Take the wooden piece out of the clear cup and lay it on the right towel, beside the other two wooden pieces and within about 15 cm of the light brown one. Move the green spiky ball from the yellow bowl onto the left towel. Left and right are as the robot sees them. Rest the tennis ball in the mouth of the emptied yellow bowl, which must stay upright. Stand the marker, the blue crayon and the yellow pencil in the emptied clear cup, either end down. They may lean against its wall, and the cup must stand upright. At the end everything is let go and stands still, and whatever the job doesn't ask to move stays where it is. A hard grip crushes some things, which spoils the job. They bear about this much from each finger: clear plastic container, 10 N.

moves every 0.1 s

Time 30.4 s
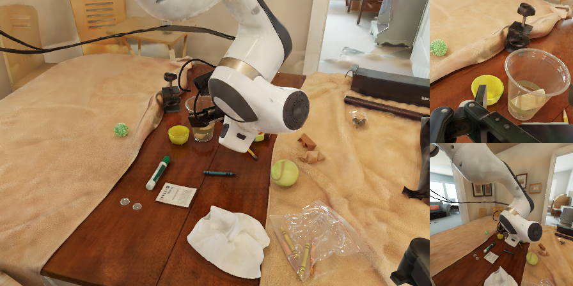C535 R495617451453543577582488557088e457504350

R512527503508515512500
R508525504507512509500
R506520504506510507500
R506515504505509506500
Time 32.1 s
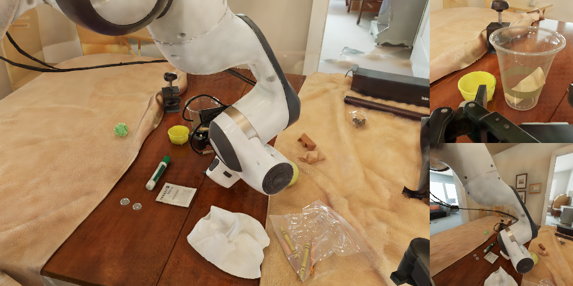C535 R498630452463524590593501538088e467516351

R503503499
R501503499
R499503499
R498502500
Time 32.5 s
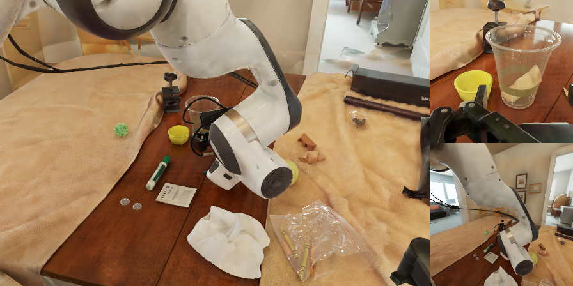C535 R499631452465524591593500536088e468517350

hold
hold
hold
hold
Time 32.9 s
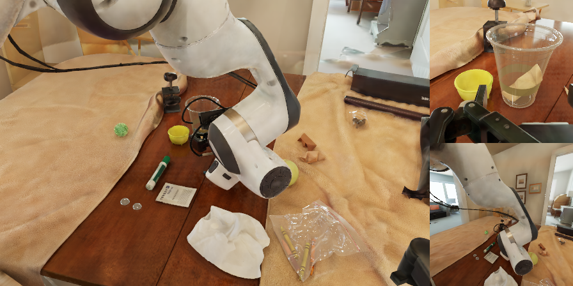C535 R498631452465524591593500536088e468517350

hold
hold
hold
hold
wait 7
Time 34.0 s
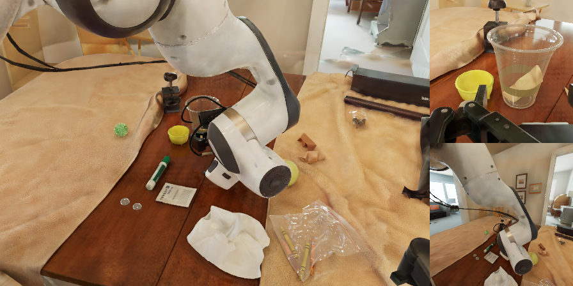C535 R498631452465524591593500536088e468516350

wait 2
R500503507
R499504514
R499506521
R499508527
R499508528
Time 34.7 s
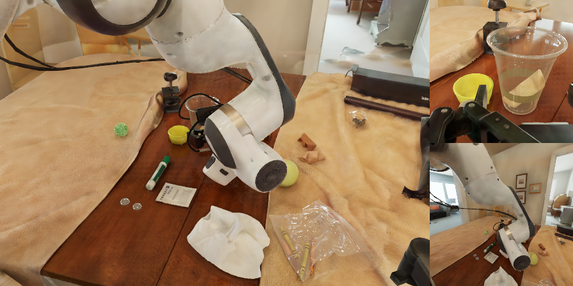C535 R497631456465525590593499536088e467516352

R500509526
R501510523
R502510521
R502509520
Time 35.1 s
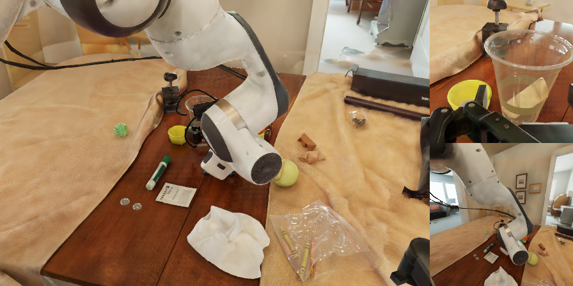C535 R495631461465526590593498536088e466518354

R501508520
R500507521
R500507521
R500507521
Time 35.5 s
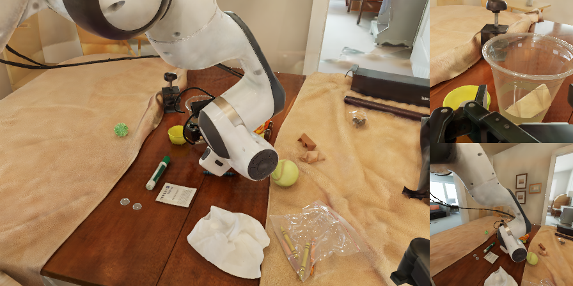C535 R494632464465525590593498536088e465519356

R500507521500501503500
R499507521500501503500
R498507520500501503500
R498506517500500503500
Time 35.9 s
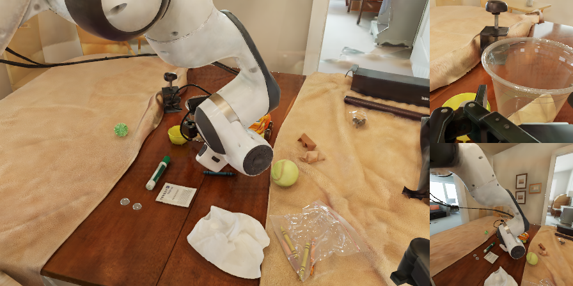C535 R493632468466525590593498536088e465519357

R498506514500500503500
R500506511500500503500
R503506509500501503500
R504506508500501503500
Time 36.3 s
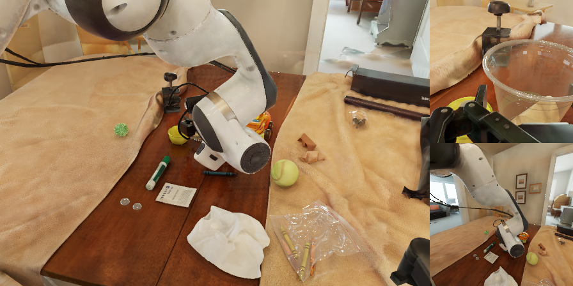C535 R491632469465526590593498537088e464520358

R504506508500501503500
R502501509505501505500
R501496511509500507500
R500491512513500508500
R501487510517500509500
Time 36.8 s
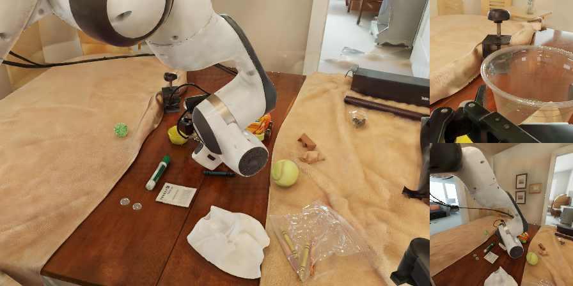C535 R490630472464519591593500536088e465521358

R504485507514500507500
R505484504511500504500
R506483503507500502500
R505479504506500501500
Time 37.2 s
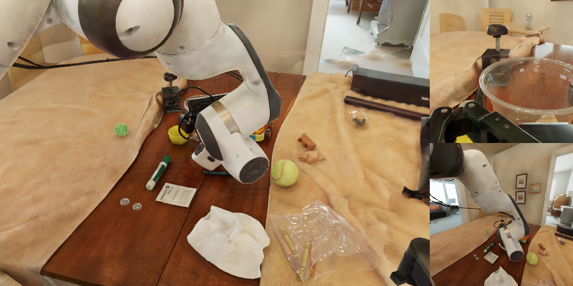C535 R490627472464511593593501536088e468523357

R503473503505500501500
R502466501504500501500
R502468499503500501500
R501471497
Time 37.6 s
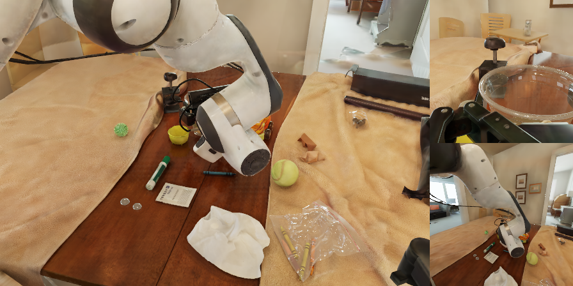C535 R491621474464509593593499536088e467521356

R500479495
R499486495
R499491495501500503500
R499493495501500503500
